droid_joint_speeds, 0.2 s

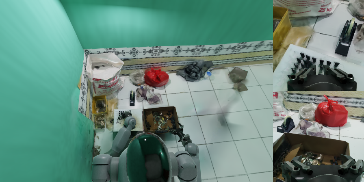R joints -106 76 55 116 9 -13 -32, 315 -324 255, 80 24 -55, 29 -96 2, 97. L joints 60 -82 -2 -97 -56 35 -67, 464 132 178, 53 19 -83, 33 -94 -1, 17. Camera 46 35 1534, 44 -2 -90, -4 -100 0

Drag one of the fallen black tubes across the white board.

[0.00, 0.00, 0.00, 0.00, 0.00, 0.00, 0.00, 0.00, -0.14, 0.07, -0.03, 0.00, -0.29, 0.53, -0.09, 0.82]
